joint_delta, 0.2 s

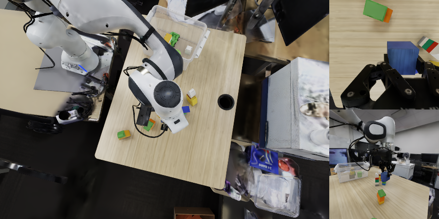R joints -12 17 -22 -108 11 125 -32, 530 -330 150, 2 0 -100, 10 99 1, 51. Camera 531 -458 876, -3 22 -98, 99 12 0

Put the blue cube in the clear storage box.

R553375497418431462607460
